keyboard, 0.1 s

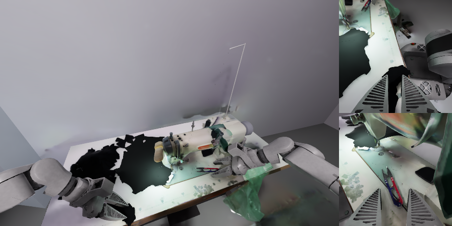R 242 648 450, -59 76 28, 42 -1 91, 71. L -189 640 251, 53 84 5, 10 0 -100, 33. Base. Camera 667, 0 54 84, 100 0 0

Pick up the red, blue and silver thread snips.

R> d1 x46 L> f1 s1 x33
